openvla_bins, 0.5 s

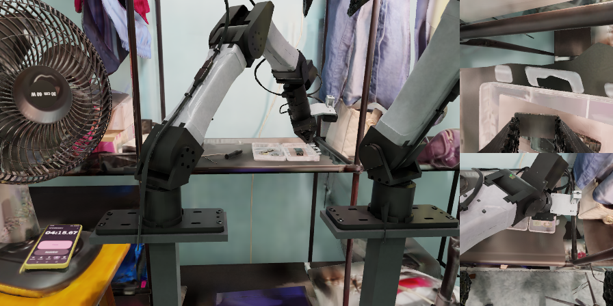R 205 -297 648, -5 52 85, 100 -1 7, 94. L 238 -47 961, 34 72 61, 1 64 -77, 27. Camera 251, 0 -97 -25

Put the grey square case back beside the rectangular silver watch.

128 128 128 128 128 128 255 128 140 129 124 127 132 62
